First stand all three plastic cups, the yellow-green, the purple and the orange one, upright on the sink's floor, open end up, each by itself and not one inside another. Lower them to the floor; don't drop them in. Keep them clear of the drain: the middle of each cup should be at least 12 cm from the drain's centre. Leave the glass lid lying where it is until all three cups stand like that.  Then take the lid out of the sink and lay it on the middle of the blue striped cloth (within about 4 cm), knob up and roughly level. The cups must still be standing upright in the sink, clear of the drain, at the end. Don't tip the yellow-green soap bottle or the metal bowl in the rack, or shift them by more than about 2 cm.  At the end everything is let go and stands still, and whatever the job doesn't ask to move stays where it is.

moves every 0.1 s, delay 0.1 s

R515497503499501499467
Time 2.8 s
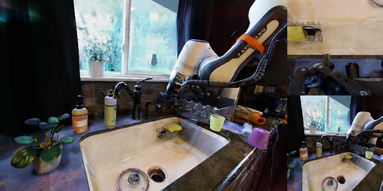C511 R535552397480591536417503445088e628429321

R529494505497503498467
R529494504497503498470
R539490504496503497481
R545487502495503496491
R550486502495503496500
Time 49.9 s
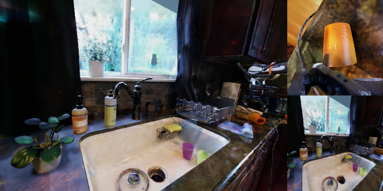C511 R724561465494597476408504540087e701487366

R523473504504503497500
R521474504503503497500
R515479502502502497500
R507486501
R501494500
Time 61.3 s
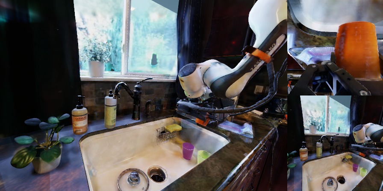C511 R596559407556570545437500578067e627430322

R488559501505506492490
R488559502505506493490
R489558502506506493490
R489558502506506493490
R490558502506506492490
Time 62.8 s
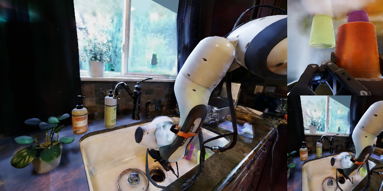C511 R572610402577545545450500587067e571483320

R515532508503505495490
R516527508503504494490
R516524508502504495490
R517520508502503495490
R517517508501503496490e497526501
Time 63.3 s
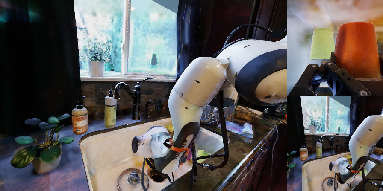C511 R571619402580542543452500588067e569495320

R518515508501503497490e498522500
R519514508501503497490
R519513508501502497490
R519512508501502497490
R519509508500502497490
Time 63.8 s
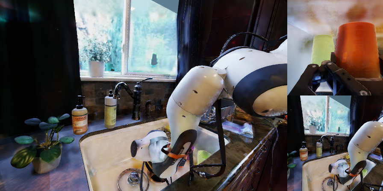C511 R571624402580541543454499589067e568500320

R519507508500502497490
R519504508500502497490e499510500
R519503508500502497490
R519503508500501497490
R519503508501501497490
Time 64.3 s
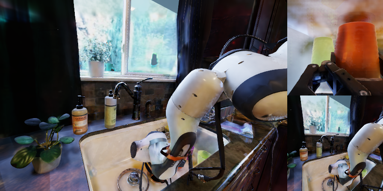C511 R571625402581541542454499589067e568502320

R518503507501501497490
R513503504
R507501502
R502500499
R499499499
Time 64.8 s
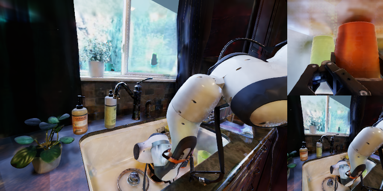C511 R576626404583538542455500589067e568505320

R498499499
R499499499
hold
hold
hold
R500499499499500501521
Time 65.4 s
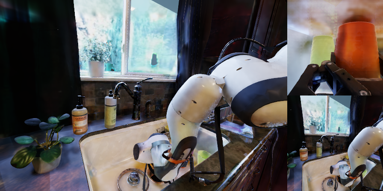C511 R576626404582538542455500589067e568505319

R500499499499500501521
R500499499499500501521
R501499499499500500514
hold
hold
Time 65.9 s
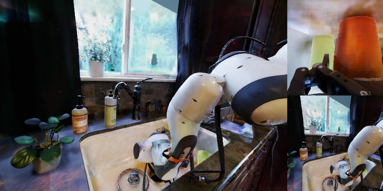C511 R576626404582539542455500589088e568504319

hold
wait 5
R488494494
R477487489
R465480484500500501500
R459473480
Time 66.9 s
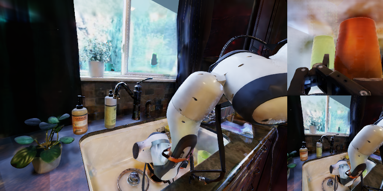C511 R575625403582539542454501589088e568503319

R461472479500501500500
R461473479497501504500
R462474480495501508500
R465475482494501510500
R464475483493501512500
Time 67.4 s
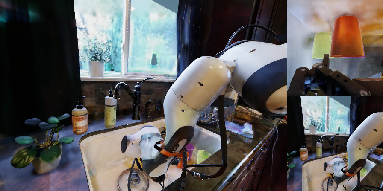C511 R558617396578546543452500588088e568496315

R463476482492500514500
R465480483491500514500
R465484480491499514500
R464489478490499514500e508473497
R465493478490499514500
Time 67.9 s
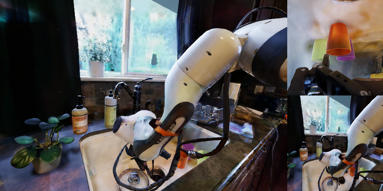C511 R542608391568562540450499587088e570485315

R464496477490499514500
R463497476491499514500
R464498476491499513500
R463500475491499514500
R462502475490499514500
